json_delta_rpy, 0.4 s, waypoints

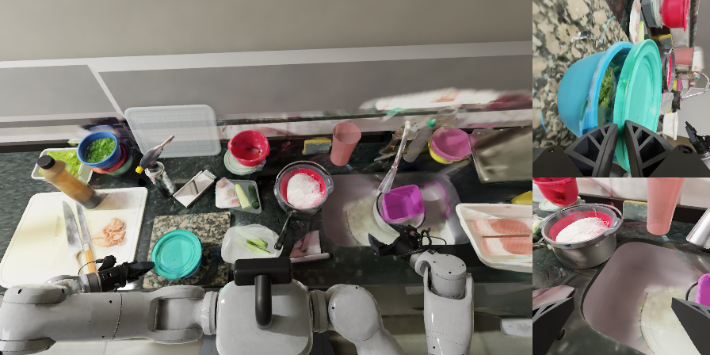R 257 -407 196, 75 34 -57, 39 -92 -3, 89. L 177 385 146, 44 -77 -46, 22 -40 89, 14. Camera -86 -5 1136, 52 -1 -85, -2 -100 0

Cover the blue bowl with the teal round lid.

{"left": {"position": {"x": 0.1, "y": 0.6, "z": -7.8}, "rotation": {"roll": -0.1, "pitch": 0.1, "yaw": 0.2}, "grip": 0.00}}
